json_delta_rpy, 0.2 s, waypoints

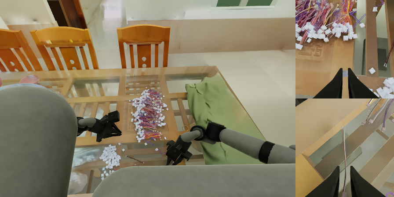R 278 -36 13, -53 47 -71, 66 75 0, 15. L 408 186 62, 10 -70 -71, -99 -14 0, 8. Base. Camera 63 58 654, 69 -1 -73, -2 -100 0

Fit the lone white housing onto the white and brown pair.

{"right": {"position": {"x": 0.2, "y": 0.3, "z": 0.0}, "rotation": {"roll": 0.0, "pitch": -0.1, "yaw": -0.1}, "grip": 0.09}, "left": {"position": {"x": 0.0, "y": -0.2, "z": -0.1}, "rotation": {"roll": 0.0, "pitch": 0.0, "yaw": -0.1}, "grip": 0.00}, "base": {"forward": -0.1, "left": 0.2, "turn_left": 0.0}}
